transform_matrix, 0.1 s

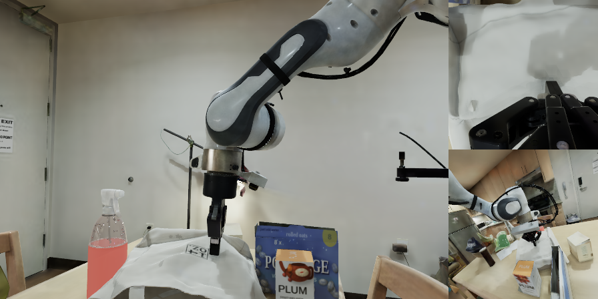R 713 -28 128, 4 6 -100, -44 90 3, 0. Camera 355 501 322, 54 -84 4, -84 -54 1
matrix: -0.899 -0.435 0.039 0.713 -0.433 0.900 0.056 -0.028 -0.060 0.033 -0.998 0.128; gripper: 0.000

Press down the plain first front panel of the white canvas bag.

matrix: -0.900 -0.435 0.030 0.721 -0.434 0.901 0.018 -0.030 -0.035 0.003 -0.999 0.095
